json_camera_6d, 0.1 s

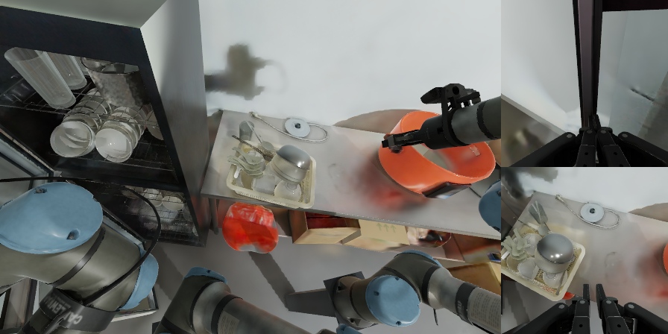R 400 -68 575, -20 7 98, 97 -12 21, 12. L -467 210 241, -86 50 7, -41 -77 48, 0. Camera 838, 10 -56 -82
{"right": {"position": [0.400, -0.068, 0.575], "rotation": [-0.130, -0.990, 0.048, 0.971, -0.117, 0.209], "gripper": 0.012}, "left": {"position": [-0.467, 0.210, 0.241], "rotation": [-0.295, -0.383, -0.875, -0.413, -0.775, 0.479], "gripper": 0.000}}

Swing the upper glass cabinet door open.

{"right": {"position": [0.400, -0.068, 0.575], "rotation": [-0.130, -0.990, 0.048, 0.971, -0.117, 0.209], "gripper": 0.012}, "left": {"position": [-0.480, 0.215, 0.237], "rotation": [-0.297, -0.386, -0.873, -0.407, -0.776, 0.481], "gripper": 0.000}}
